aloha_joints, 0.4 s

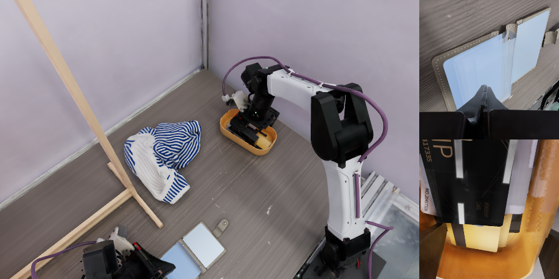R joints -22 127 99 -59 -5 -28, 375 -459 18, 8 6 -99, 10 -99 -5, 87. L joints -31 110 63 -14 32 -37, 286 7 31, 7 -67 -74, -7 -74 66, 0. Camera 148 6 759, 38 -39 -84, -71 -70 0
[-0.534, 1.926, 1.107, -0.247, 0.564, -0.643, 0.00, -0.392, 2.215, 1.725, -1.022, -0.083, -0.482, 0.99]

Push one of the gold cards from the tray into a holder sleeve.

[-0.535, 1.928, 1.100, -0.265, 0.538, -0.639, 0.00, -0.393, 2.210, 1.733, -1.048, -0.087, -0.482, 1.00]
